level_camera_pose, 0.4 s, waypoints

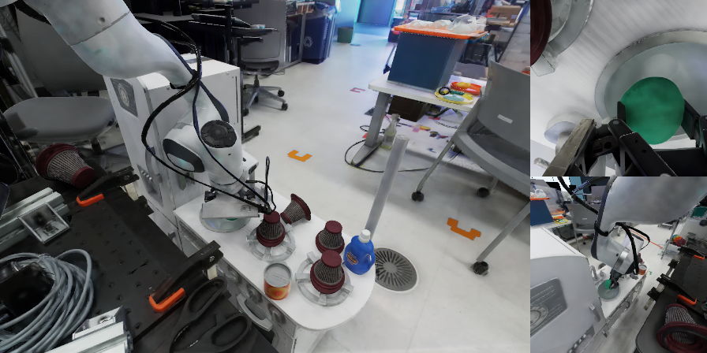R -83 565 601, 0 93 36, -100 3 -7, 54. Camera 595, 2 59 81, 100 -3 0
R479641400500593536400503493054

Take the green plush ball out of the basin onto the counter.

R478628383497593537400500492014
